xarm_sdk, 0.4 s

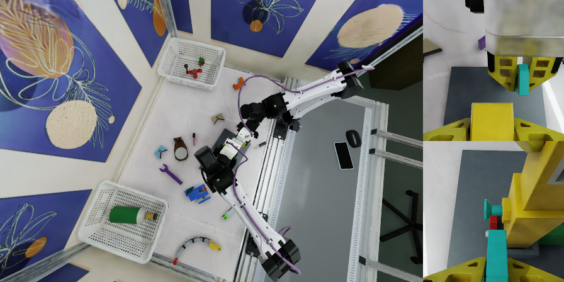R 219 -73 125, 20 72 -66, 97 -25 2, 8. L 256 -28 178, -17 -73 -66, -97 23 0, 22. Camera 293 115 847, 8 -22 -97, -95 -31 -1
right.set_servo_cartesian([219.1, -73.2, 124.7, 178.5, -48.6, 76.7])
right.set_gripper_position(72)
left.set_servo_cartesian([256.5, -28.2, 178.5, -179.8, -48.8, -103.6])
left.set_gripper_position(201)

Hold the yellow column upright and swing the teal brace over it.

right.set_servo_cartesian([217.7, -80.1, 109.1, 179.1, -48.1, 76.1])
right.set_gripper_position(63)
left.set_servo_cartesian([256.7, -28.1, 178.5, -179.9, -48.8, -103.6])
left.set_gripper_position(0)
